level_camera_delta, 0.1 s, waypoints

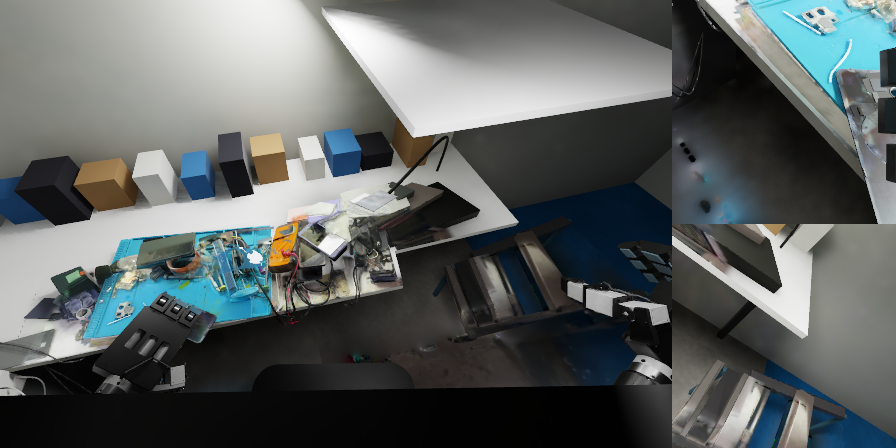R 489 491 261, -21 76 62, -97 -11 -20, 114, tips -112 -40 144, -161 -173 131, -136 -196 130, -110 -215 123. L -366 696 177, -47 88 -12, -37 -7 93, 81, tips -111 53 139, -135 145 135, -109 164 136, -83 182 129. Base. Camera 748, 1 78 63, 100 -1 0

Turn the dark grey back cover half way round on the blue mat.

R500500500500500500500t500500500i500500500m501501500r501501500 L508506479500500500499t500500500i501499499m500501500r499501500 B500500500
